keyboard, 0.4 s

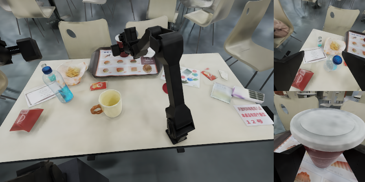R -80 473 738, -38 43 82, 91 0 41, 72. L -399 276 359, -29 65 71, 92 -1 39, 86. Camera 547, 0 78 63, 100 0 0

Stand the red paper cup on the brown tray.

R> f1 z14
